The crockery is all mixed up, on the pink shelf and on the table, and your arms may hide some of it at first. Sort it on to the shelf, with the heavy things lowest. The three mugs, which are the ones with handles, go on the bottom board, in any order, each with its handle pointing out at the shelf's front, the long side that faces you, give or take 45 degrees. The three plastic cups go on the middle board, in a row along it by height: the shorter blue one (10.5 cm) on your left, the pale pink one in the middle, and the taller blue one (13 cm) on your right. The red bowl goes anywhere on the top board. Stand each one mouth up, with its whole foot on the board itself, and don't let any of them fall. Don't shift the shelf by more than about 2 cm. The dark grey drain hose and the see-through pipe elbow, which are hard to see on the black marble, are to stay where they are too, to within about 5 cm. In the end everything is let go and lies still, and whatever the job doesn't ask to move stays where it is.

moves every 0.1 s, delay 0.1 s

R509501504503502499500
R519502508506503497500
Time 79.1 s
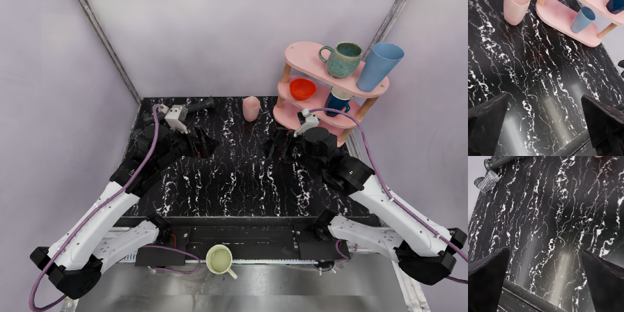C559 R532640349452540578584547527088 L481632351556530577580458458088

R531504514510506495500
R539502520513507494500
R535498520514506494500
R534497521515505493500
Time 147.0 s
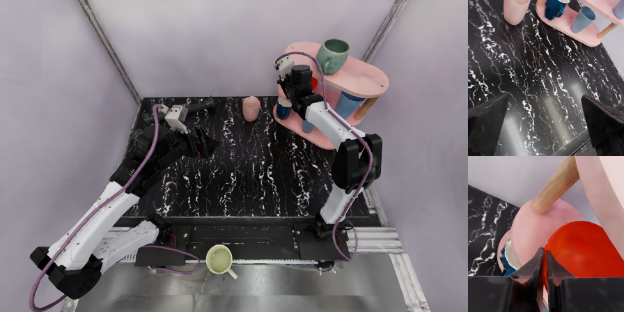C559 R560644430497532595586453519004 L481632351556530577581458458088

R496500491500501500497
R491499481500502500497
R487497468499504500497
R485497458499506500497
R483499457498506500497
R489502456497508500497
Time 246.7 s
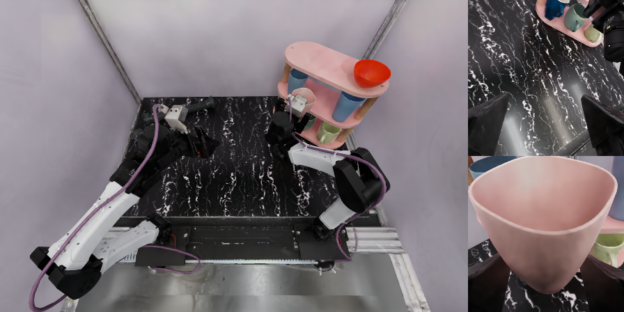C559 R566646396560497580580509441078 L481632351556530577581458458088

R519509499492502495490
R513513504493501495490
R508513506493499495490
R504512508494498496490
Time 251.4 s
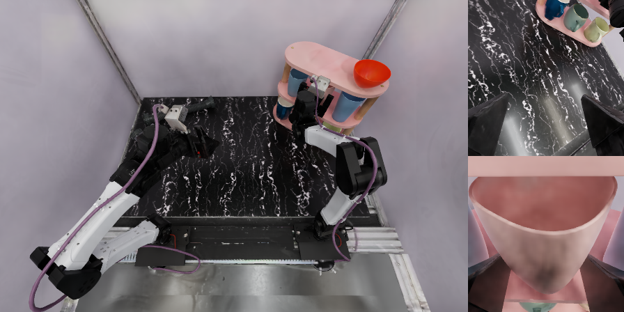C559 R590649416562501579579501438078 L481632351556530577581458458088

R505504506
R505500504503500500490
R505500502503500500490
R504501501503501500490
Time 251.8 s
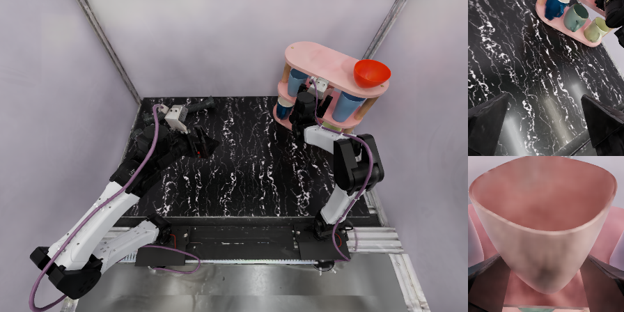C559 R591652418561502579579499439078 L481632351556530577581458458088

R504504501503501500490
R504506500
R504504499
R504501498
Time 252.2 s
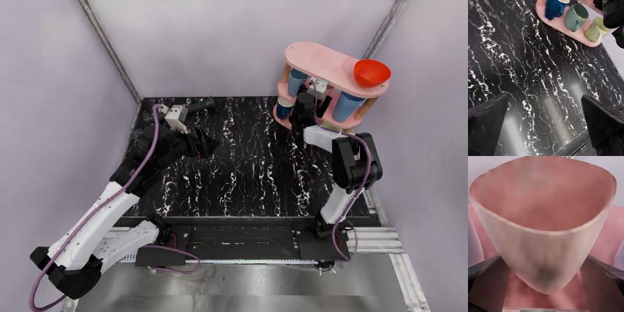C559 R591653419561501579579500439078 L481632351556530577581458458088

R504501497
R505501497
R505502497
R505502497
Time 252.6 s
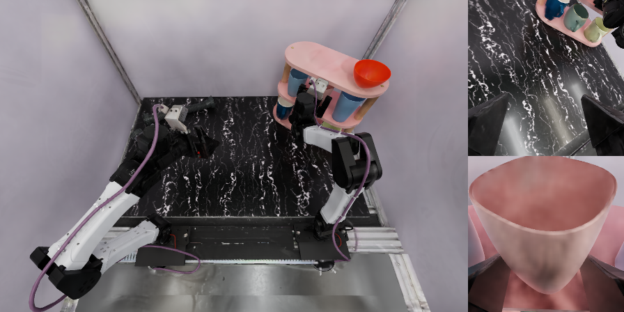C559 R591653419561500579579501439078 L481632351556530577581458458088

R504502497
R503502497
R501501498
hold
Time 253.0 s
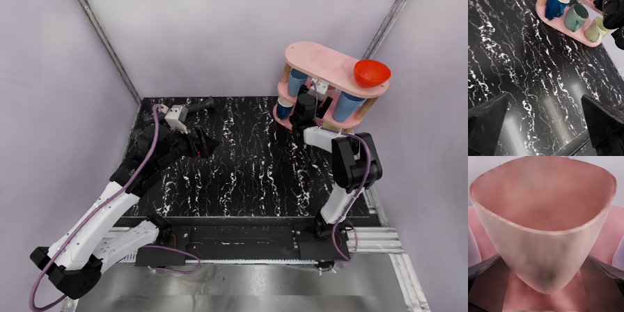C559 R592653419562499579579501438078 L481632351556530577581458458088

hold
hold
hold
R500501500499500500514
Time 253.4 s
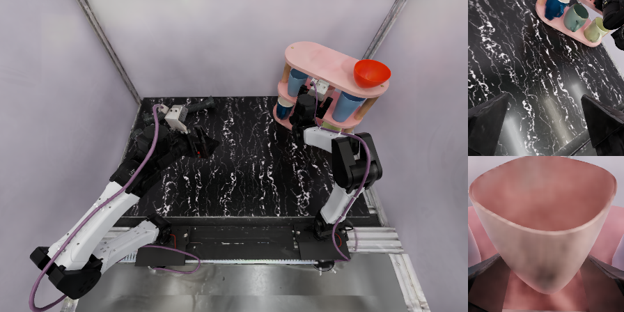C559 R592653419562499579579502438078 L481632351556530577581458458088

R500501500499500500511
R500501500499500500510
hold
hold
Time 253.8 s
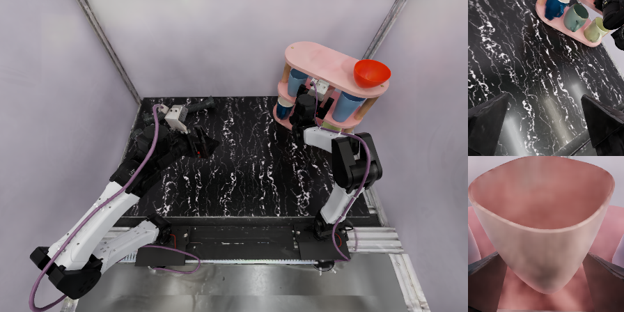C559 R592653419562499579579502438087 L481632351556530577581458458088

hold
hold
hold
hold
hold
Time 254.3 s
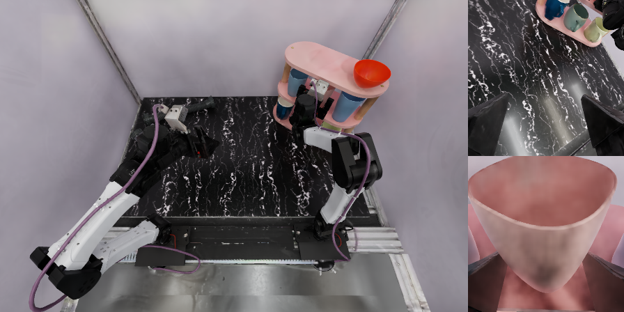C559 R592654418562500579579501438087 L481632351556530577581458458088

hold
R500498501
R495497496
R491496491
R487496485
R485495480
R479491475
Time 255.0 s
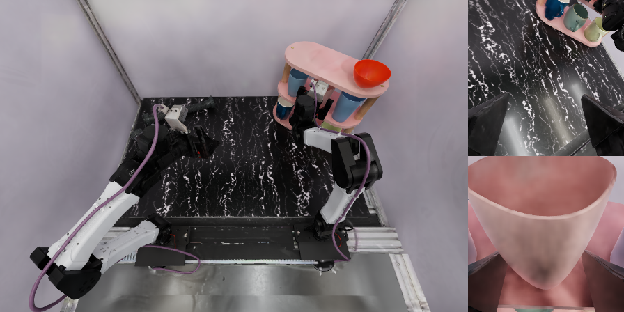C559 R592655417562501579579499438087 L481632351556530577581458458088

R476486473503500501500
R473484467503500501500
R472484463
R478487468
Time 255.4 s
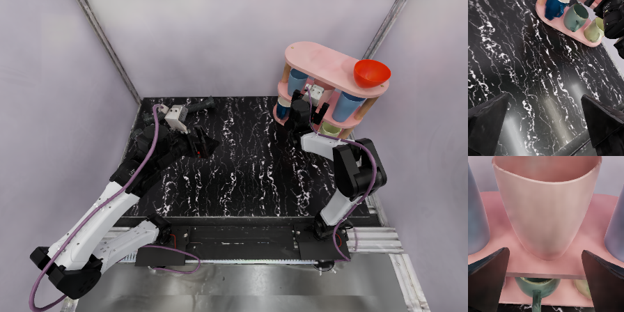C559 R585653410560500580580500440087 L481632351556530577581458458088

R481486471
R485488474500503501500
R485490474499503501500
R485491476
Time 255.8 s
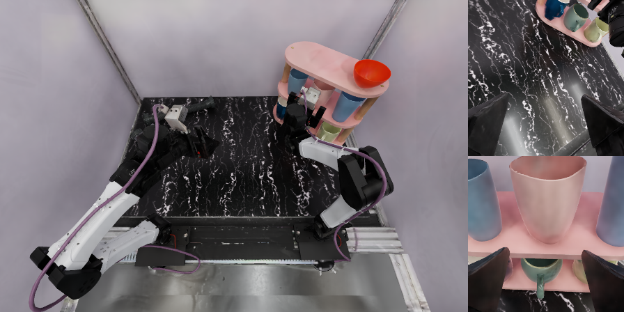C559 R578648403560499580580502440087 L481632351556530577581458458088

R489493480
R492496483
R493497485
R492497486
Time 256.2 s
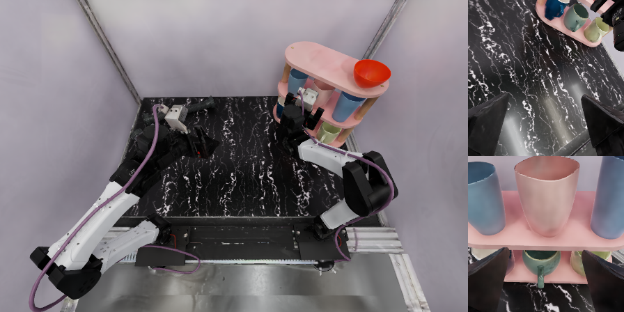C559 R575645398561499579579501439087 L481632351556530577581458458088

R492496487
R492496487
R492496487
R493496488
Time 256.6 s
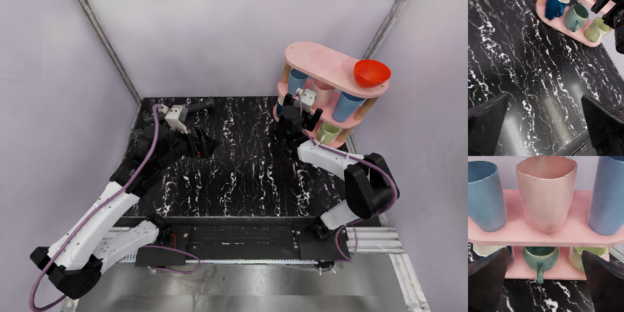C559 R574644396561499579579501439087 L481632351556530577581458458088

R495497490
R497499492
R497499494
R497500494
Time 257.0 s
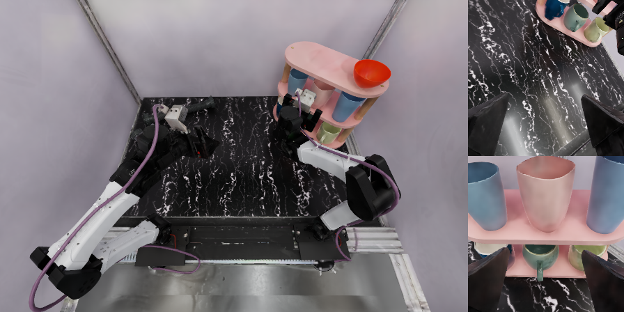C559 R573644395562499579579501438087 L481632351556530577581458458088

R497500495
R499500496
hold
hold
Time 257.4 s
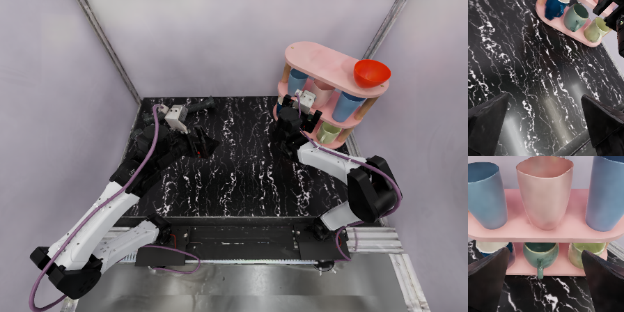C559 R572643393562499579579502438087 L481632351556530577581458458088

hold
hold
hold
hold
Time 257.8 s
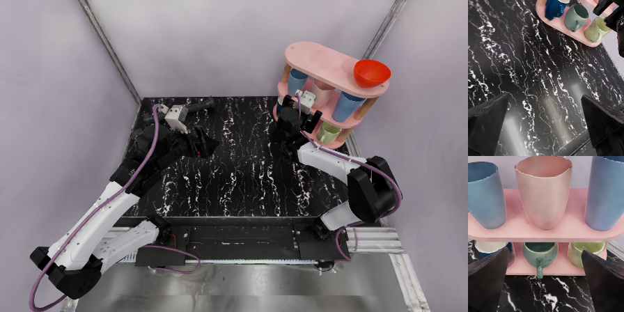C559 R572643393562499578578502438087 L481632351556530577581458458088

hold
hold
hold
hold
